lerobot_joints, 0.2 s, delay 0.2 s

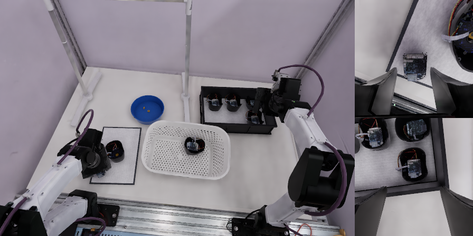R joints -4 94 73 -23 -1 0, 438 -333 168, 72 -5 -69, -6 -100 0, 78. L joints -3 55 27 -45 -14 -30, 158 318 39, 30 20 -93, 49 -87 -2, 51. Camera -128 1 874, 56 3 -83, 9 -100 3
{"right_j1.pos": -4.0, "right_j2.pos": 94.0, "right_j3.pos": 72.7, "right_j4.pos": -22.8, "right_j5.pos": -0.6, "right_j6.pos": 0.0, "right_grip.pos": 90, "left_j1.pos": -3.1, "left_j2.pos": 54.8, "left_j3.pos": 27.0, "left_j4.pos": -44.7, "left_j5.pos": -13.5, "left_j6.pos": -29.8, "left_grip.pos": 60}

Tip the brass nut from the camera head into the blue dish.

{"right_j1.pos": -4.0, "right_j2.pos": 94.0, "right_j3.pos": 72.7, "right_j4.pos": -22.8, "right_j5.pos": -0.6, "right_j6.pos": 0.0, "right_grip.pos": 89, "left_j1.pos": -1.6, "left_j2.pos": 81.1, "left_j3.pos": 59.8, "left_j4.pos": -65.1, "left_j5.pos": -3.8, "left_j6.pos": -30.6, "left_grip.pos": 100}
